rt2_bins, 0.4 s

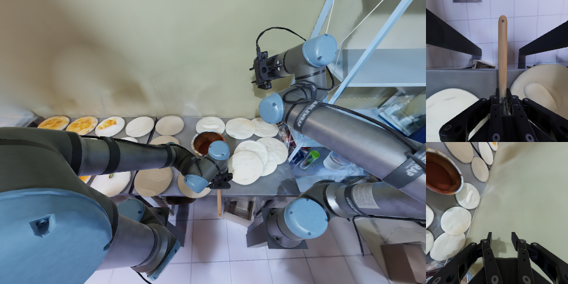R 534 -172 444, 74 34 -57, 52 24 82, 50. L 198 -18 42, 1 0 -100, -1 100 0, 20. Camera -111 1 771, 62 1 -78, 1 -100 -1

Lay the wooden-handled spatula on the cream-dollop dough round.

0 128 128 128 128 128 128 111 120 141 133 128 128 138 255
